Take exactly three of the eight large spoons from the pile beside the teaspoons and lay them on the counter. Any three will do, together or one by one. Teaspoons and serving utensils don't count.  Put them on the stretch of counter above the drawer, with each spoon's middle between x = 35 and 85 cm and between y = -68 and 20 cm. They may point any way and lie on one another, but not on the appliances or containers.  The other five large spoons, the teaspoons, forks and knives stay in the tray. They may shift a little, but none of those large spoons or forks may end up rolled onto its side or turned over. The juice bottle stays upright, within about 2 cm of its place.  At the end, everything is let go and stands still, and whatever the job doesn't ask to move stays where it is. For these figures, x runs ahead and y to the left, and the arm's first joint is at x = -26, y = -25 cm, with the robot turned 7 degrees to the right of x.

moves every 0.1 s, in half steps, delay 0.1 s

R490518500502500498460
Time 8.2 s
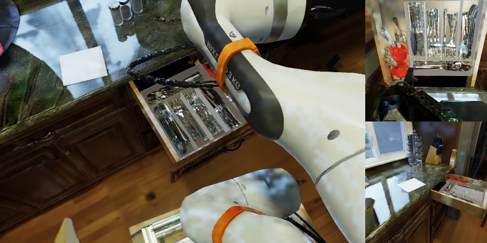C563 R528635361498599513412504454087e548573233

R482536500502500496460
R464572502504498492460
R450600503506498488460
R436626501508498486460
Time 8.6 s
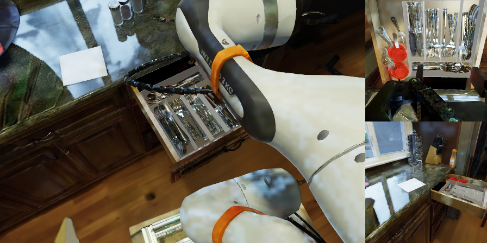C563 R523645361501599514412507452051e547572235

R432640501510498482460
R430646501512498482469
R430648501512498482478
R432648501510498482488
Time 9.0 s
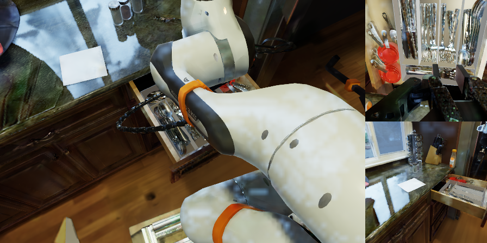C563 R514664361508598518414516452019e544569239

R432650501510498482500
R436652503508498482500
R438654505508498482500
R450658509508498484500
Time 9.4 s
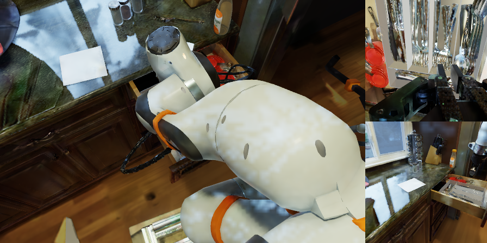C563 R502688361518595525417528451015e533564256

R456664510508498484500
R466652508504500490500
R470636508
R474598512
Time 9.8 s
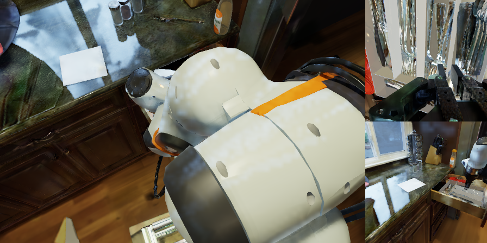C563 R499710360525593528421537451015e523562276

R478568518496502506500
R480538518498502506500
R484518516
R488506512
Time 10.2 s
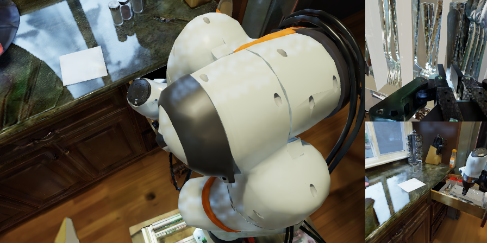C563 R498717360524594526420534451015e522563289

R492498510
R496496510
R498496508
R498496508
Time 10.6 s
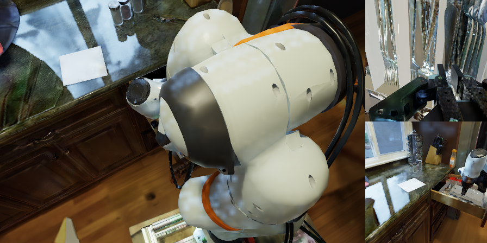C563 R497717361523594527420534451015e522564291

R500498504
hold
hold
hold
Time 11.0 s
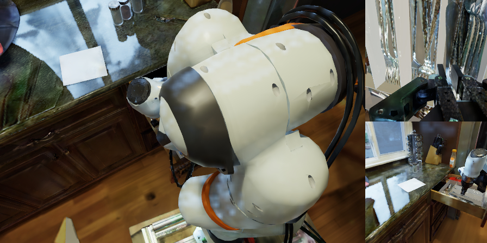C563 R497716362523593527419534452015e522564291

hold
R498512506500498500500
R496524512500494500500
R496538512
R496548508
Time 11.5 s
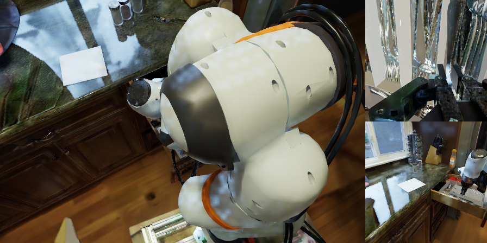C563 R496718363523593529421535450015e523564294

R498548506
R500544504
R504534506
R506528506
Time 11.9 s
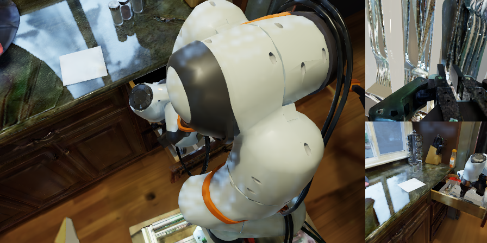C563 R495724363520594528420533449015e524567302

R510522506
R510518506
R512512506500502494500
R512508506500502494500
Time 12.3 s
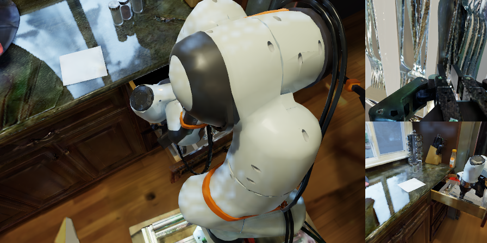C563 R495726363520594528420532449015e525568305

R510506504
R510506502
R512506502
R510506502
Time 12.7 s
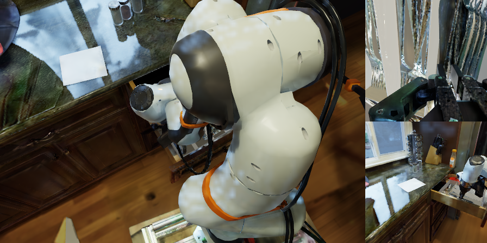C563 R495726363521594528420533449015e525568305

R510506500
R510506500
R510506500
R508506500
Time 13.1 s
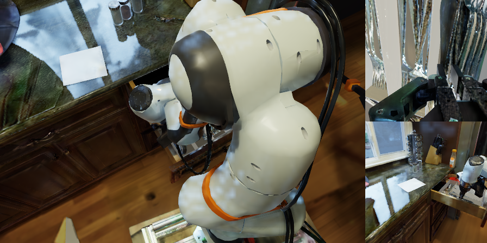C563 R496726364523593528421534450015e525568305

hold
hold
hold
hold
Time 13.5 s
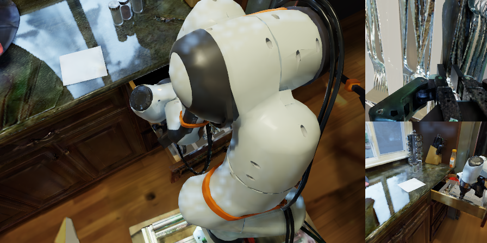C563 R496727364522594527420534450015e525568306

R498502498496500506500
R496504498490498512500
R494504496486498520500
R494506496482496526500
R494506494478496530500
R496506492478494530500
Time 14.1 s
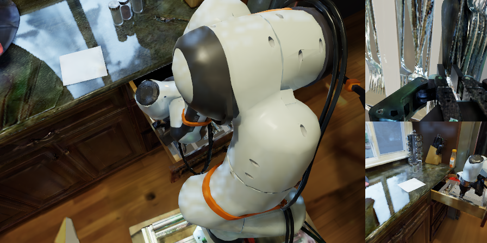C563 R496727364514596522418524448015e527569307

R498508490478494530500
R500508488480494530500
R500508488480494530500
R500508488480494530500
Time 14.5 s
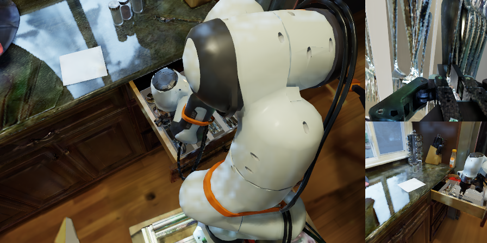C563 R495727364499599511417506445015e532570309

R500506488486494522500
R502506488490496516500
R502504488496496510500
R504504488496498506500
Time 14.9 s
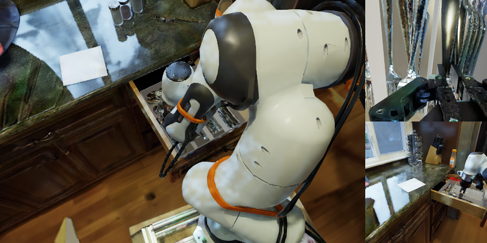C563 R495728364493599507417498444015e535570311

R504504488498498506500
R504504488
R504504488
R504504488
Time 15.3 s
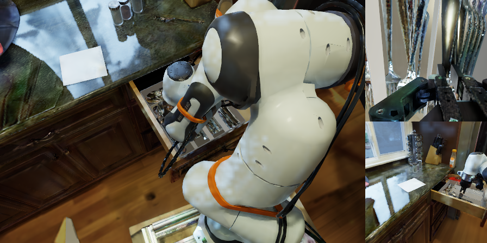C563 R495728364493599507417498444015e536570311

R502502494498498504484
R498502498498498504484
R500502498498498504487
R500502498498498504493
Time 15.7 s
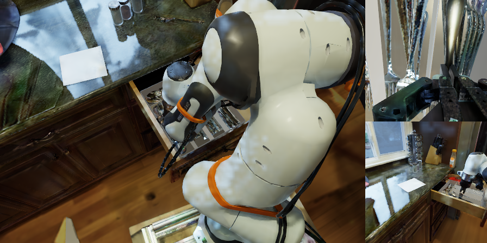C563 R494728364492599507417498444007e536570311

R502496496498498504493
R502492496498498504493
R502480494
R502470494
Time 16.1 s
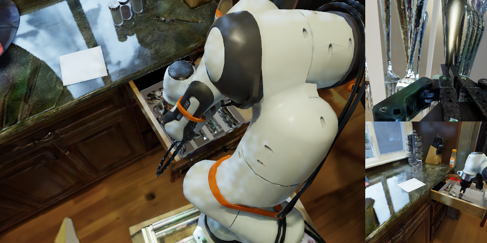C563 R494728364491599505417495444007e538570310

R502446496
R506428498506498496493
R512400506508498492493e535462390
R522382510510498488493e575470379
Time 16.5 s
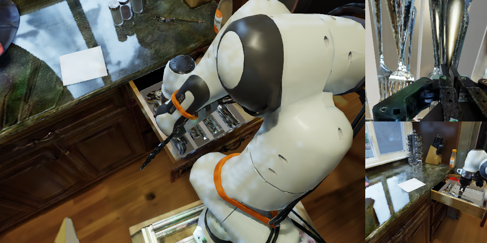C563 R490721363487599504418491444007e542568305

R518366512510498486493e601482381
R506348522510500486493e621494385
R490344532512502490493e619502399
R480348544514504496493e605506417
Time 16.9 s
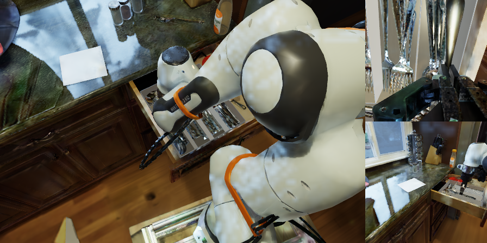C563 R491709361494600503419497442007e550566295

R482378542514504500493
R488424526508504502493
R494464512
R498484508
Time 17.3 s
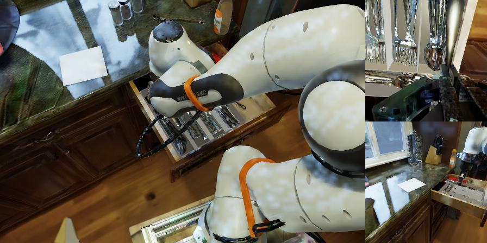C563 R488694366492599507417497444006e561567288

R500492510
R500494510504500496493
R500494510504500496493
R500494510504500496493
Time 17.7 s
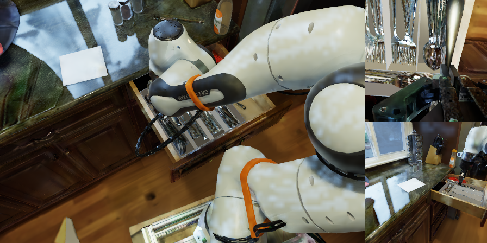C563 R488694365492599507417497444006e562568287

R502496510504500496493
R504498510
R504502508
R502502506
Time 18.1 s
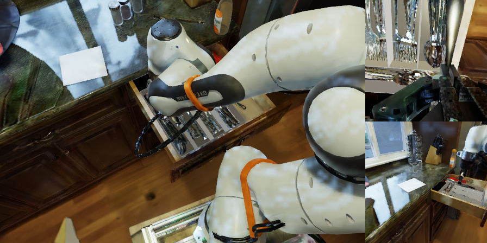C563 R488693366494599508417500444006e560567287

R500502504
hold
hold
hold
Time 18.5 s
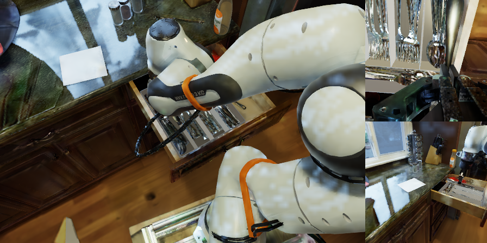C563 R488694367495600509417501444006e559567287

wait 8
R492488510
R486476522
R471458550
R459446570
